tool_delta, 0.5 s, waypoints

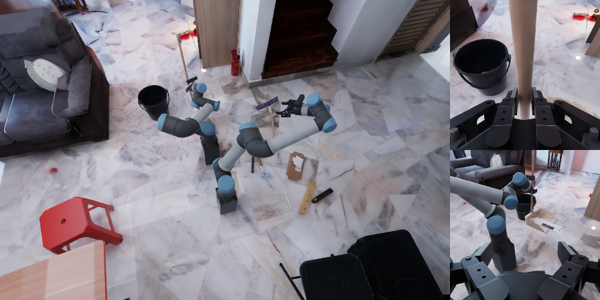R 358 1105 964, -77 43 46, 51 0 86, 85. L -305 1375 1426, -46 61 64, 81 -1 59, 17. Camera 1945, 0 86 50, 100 0 0

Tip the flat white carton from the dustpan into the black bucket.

R500500500500500500499 L662429555522499492483
